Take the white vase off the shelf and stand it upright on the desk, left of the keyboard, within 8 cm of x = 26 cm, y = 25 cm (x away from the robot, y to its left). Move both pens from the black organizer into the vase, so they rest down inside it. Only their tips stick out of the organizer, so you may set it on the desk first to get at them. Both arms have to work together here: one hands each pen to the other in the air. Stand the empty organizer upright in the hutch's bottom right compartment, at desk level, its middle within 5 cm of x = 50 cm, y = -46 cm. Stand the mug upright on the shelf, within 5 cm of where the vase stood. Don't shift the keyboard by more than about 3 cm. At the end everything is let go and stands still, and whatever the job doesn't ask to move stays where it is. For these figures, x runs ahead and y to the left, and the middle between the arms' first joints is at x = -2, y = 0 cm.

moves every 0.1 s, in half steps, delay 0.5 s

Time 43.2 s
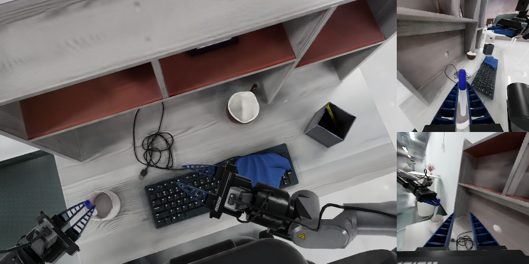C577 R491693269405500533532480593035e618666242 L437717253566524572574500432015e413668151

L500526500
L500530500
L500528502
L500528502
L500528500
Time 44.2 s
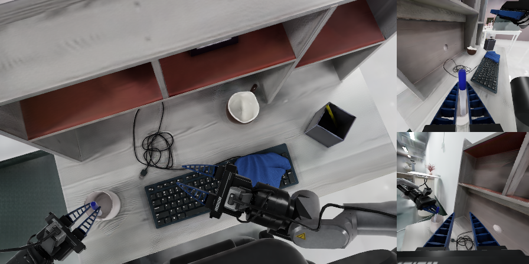C577 R491693269406499533532480593035e618666242 L436731253566524572574500432015e416676156

L501516504
L502512502
L502506502
L502504502
L502502502500500500521
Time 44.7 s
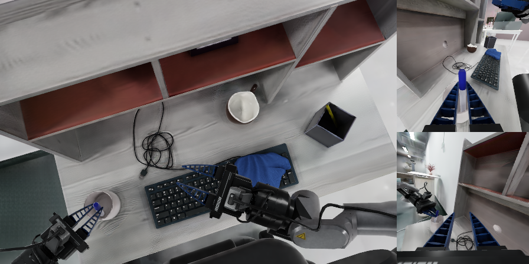C577 R491693269406499533532480593035e618666242 L436737253566524572574500432015e417679159

L502502502500500500521
L502500502500500500516
hold
hold
hold
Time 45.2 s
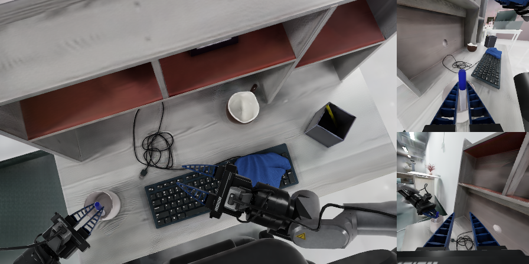C577 R491693269406499533532480593035e618666242 L436739253566524572574500432017e418680161

hold
L497490495
L491480491
L484476485
L484476485
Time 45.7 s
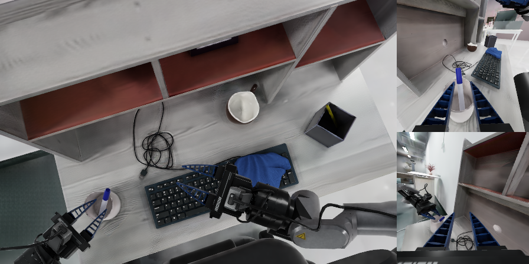C577 R491693269406499533532480593035e618666242 L436739253566524572574500433035e418680161

L486476486
L486476486
L491486491
L497494495
hold
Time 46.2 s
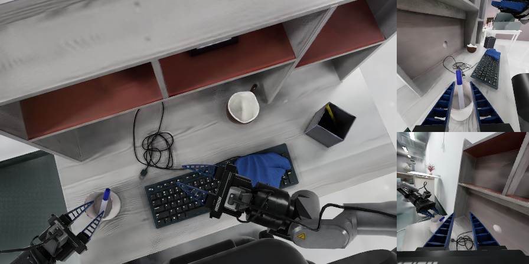C577 R491693269406499533532480593035e618666242 L435735251566523572574500432035e417678159

L496498497
L496500497
hold
hold
hold
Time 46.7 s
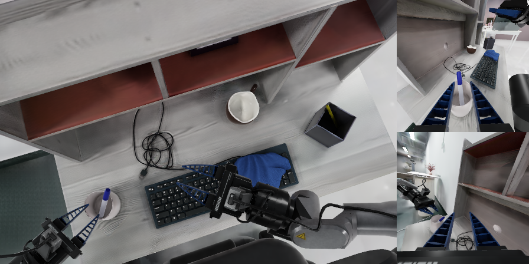C577 R491693269406499533532480593035e618666241 L433732250566523572574500432035e416675156

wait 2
R507498521499510504500e498510490
R531502572498536510500e494530461
R577520627496570512500e488552423
R638554653491594507500e482558394
R691588637484602496500e478548381
R703600590482592487500e479532389
R648576539486562488500e483516425
R564536508493524495500e493506469
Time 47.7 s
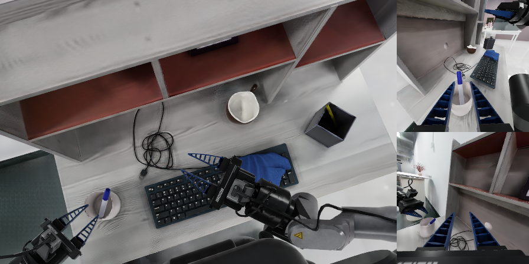C577 R496693280414495550550481585035e617670236 L433732249566524572574500432035e416675156

R512508500
hold
hold
hold
R521502521502512502500e488510498
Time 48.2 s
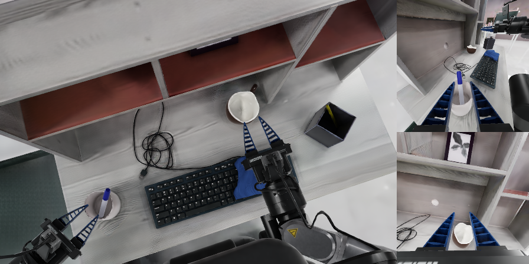C577 R535711304467506594593483533035e612679214 L433732249566524572574500432035e416675156

R586506572503544509500e465532501
R667518613500580516500e436554506
R719540601495602521500e413562511
R725568549488608524500e405560512
R681586496482594526500e413546513
R605566476485560518500e442528509
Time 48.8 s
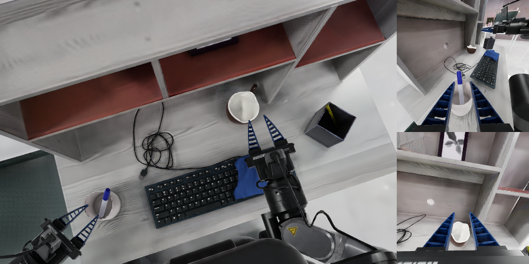C577 R541712308476506597596484524035e610681213 L433732249566524572574500432035e416675156

R536526487495522507500e475510502
R506504499
hold
hold
hold
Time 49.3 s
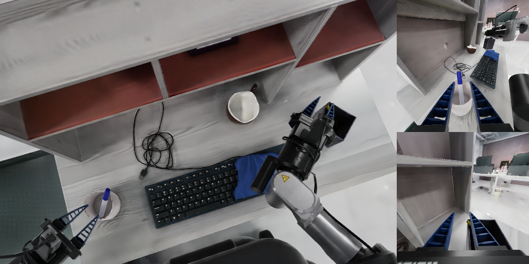C577 R590728321553518582584499446035e591693215 L433732249566524572574500432035e416675156

R503506505500490502500
R507508509500478500500
R515508508498474498500
R513512508498474500500
R508518503500486500500
R504526499
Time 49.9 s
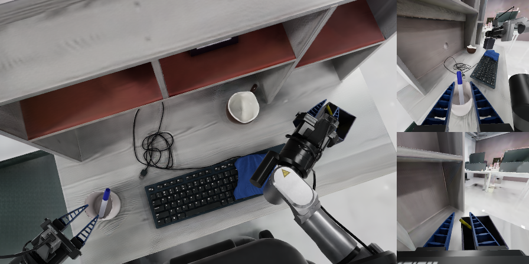C577 R593730321556521580582500442035e590694215 L433732249566524572574500432035e416675156

R496524499
R496514499
R496508501
R496506501
R503500496495498491500
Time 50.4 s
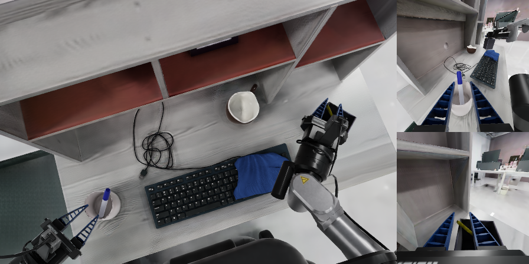C577 R596733323542521588590501457035e600689213 L433732249566524572574500432035e416675156

R511498492493498483500
R520496489491500480500
R520496489489500478500
R522494487488500476483
R524494486488500474483
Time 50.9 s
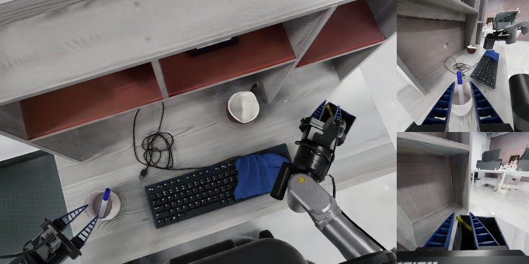C577 R596735323542521588590499457035e599689213 L433732249566524572574500432035e416675156

R520494487491500478490
R509498493495500491480
R500500498498500498481
R498500500500500500494
R500500500500500500495
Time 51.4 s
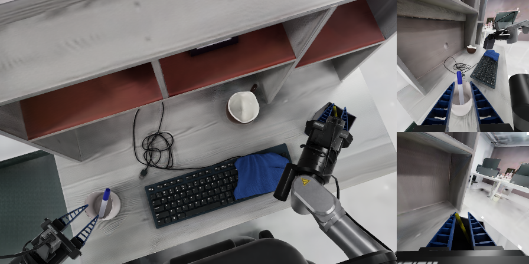C577 R601734320546520586588476459024e601688213 L433732249566524572574500432035e416675156

R500500500500500500495
R498488500502500502495
R498476500501500504495
R502470500503500507494
R504472501503502507494
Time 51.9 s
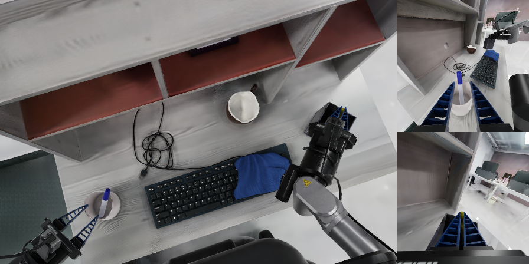C577 R603734319547520586586469460007e602687212 L433732249566524572574500432035e416675156

R502474498503502505494
R500470498503500505494
R503470496503500507494
R503468496503500507494
R501470496503500505494
R500470498503500505494
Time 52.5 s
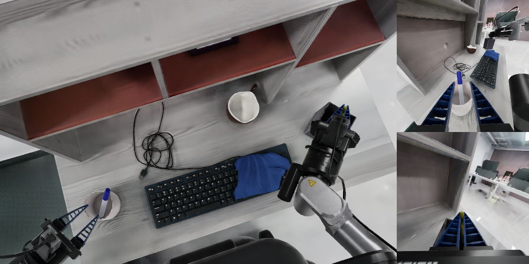C577 R602728319547520586587474459007e604685211 L433732249566524572574500432035e416675156

R500470498503500507494
R502478498
R502478498501502504494
R501474496503502507494
R500468498505500507494
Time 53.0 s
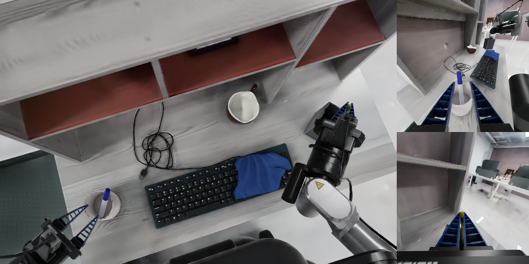C577 R602721318545520587589480459007e607683209 L433732249566524572574500432035e416675156

R503470496
R500468498503500505494
R500470498503500507494
R500470498503500507494
R500478498
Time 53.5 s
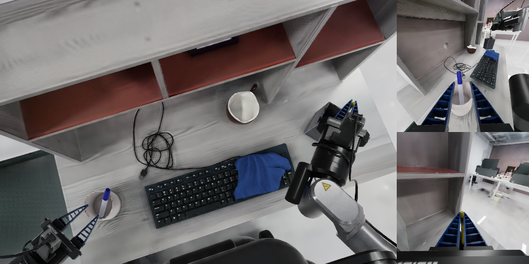C577 R602714318544521587590485458007e609681207 L433732249566524572574500432035e416675156

R500478498503500505494
R502474498503502507494
R502468498503502507494
R500468498503500505494
R500468498503500505494
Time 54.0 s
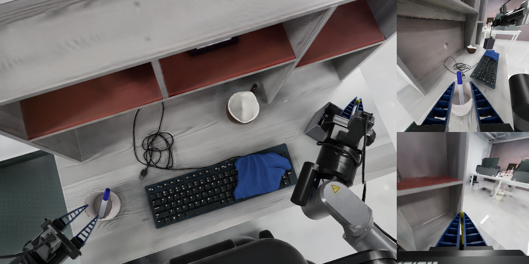C577 R601707317543521588590491458007e611679206 L433732249566524572574500432035e416675156

R501470496503500507494
R498470498503500507494
R500478498
R502488500
R502498498
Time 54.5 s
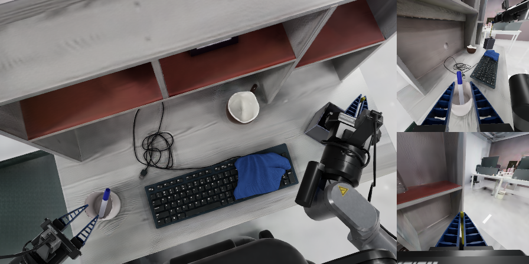C577 R601700317542521588590496458007e613677205 L433732249566524572574500432035e416675156

hold
hold
hold
hold
R485494506504494501494e501500504
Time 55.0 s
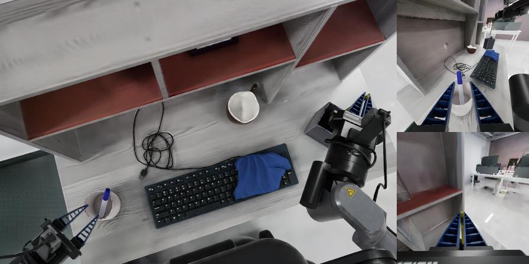C577 R601696316542521588591500458007e614676205 L433732249566524572574500432035e416675156

R442484521510480500494e504498515
R381472534516460499494e510498530
R323464533520440499494e513494545
R281464513523426497494e516490553
R257474476521416495494e517486557
R250494431515408494494e517480559
R264514389507406491494e517476557
R301536358502412486494e516474555
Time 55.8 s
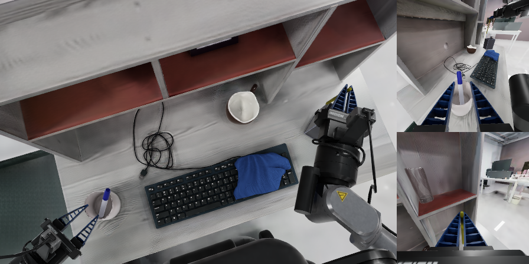C577 R584691321522512597597503477007e615675209 L433732249566524572574500432035e416675156

R346548347499420484494e513474549
R393556354497434483494e510474540
R435550383496452485494e508480530
R467536426496470489494e505486517
R490514472499488496494e503494509
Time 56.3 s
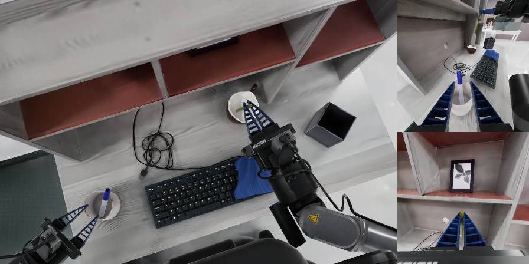C577 R523687305447499585585497553007e620670222 L433732249566524572574500432035e416675156

R499504496
hold
hold
hold
L539492522503508496500e506512511
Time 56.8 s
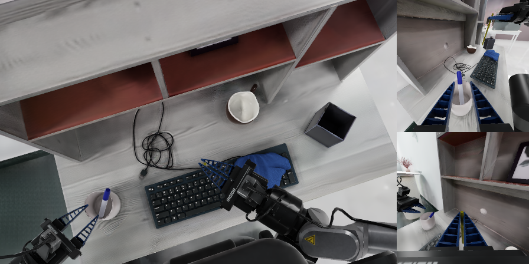C577 R502698276415508553552492585007e622665230 L433732249566524572574500432035e416676156

L641468572512526488500e521546548
L753422620525550482500e544578596
L678434580520536487500e531554572
L686404569526536490500e536546582
L725384561528544492500e549548605
L697374545531540493500e546538596
L576446516514516498500e520512544
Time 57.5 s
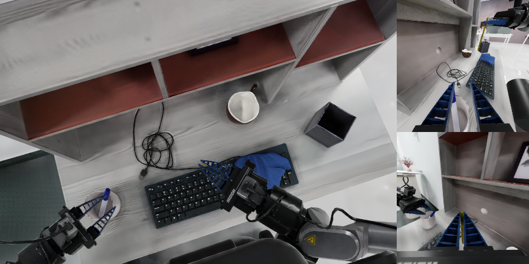C577 R502698276415508552551491585007e622665230 L452728258576517563564499423035e419680162

L516488504
hold
hold
hold
hold
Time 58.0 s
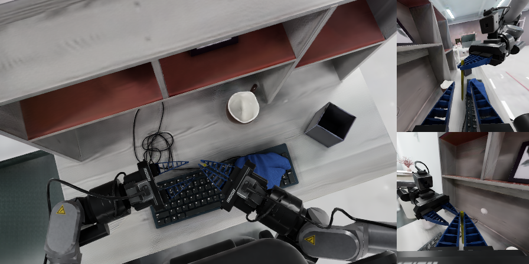C577 R502698276415509552551491585007e622665231 L498705273593500537537513408035e428692183

L508498503
L513498506
L513498506
L512498504
L512500504
L512500504
L512498504
L510500504
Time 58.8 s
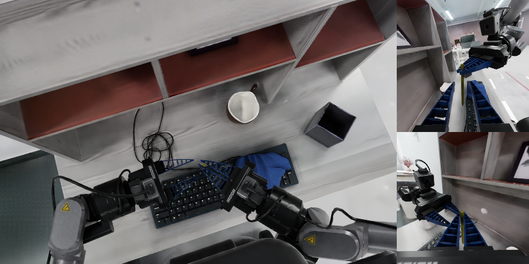C577 R502698276415509552551491585007e622665231 L501704274593500537536513408035e429693184

L510498504
L509498505
L509498505502500502500
L510500504
L510498502
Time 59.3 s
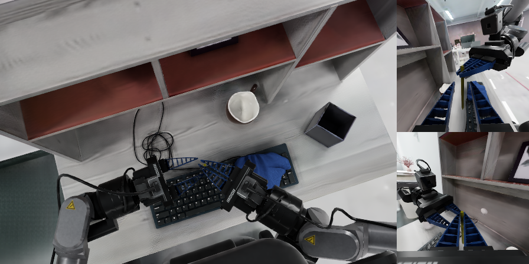C577 R502698276415509552551491585007e622665231 L503704275593500537536513408035e430693185

L512498504
L512496504
L506498503500500500464
L502498500500500500464
L502498500500500500479
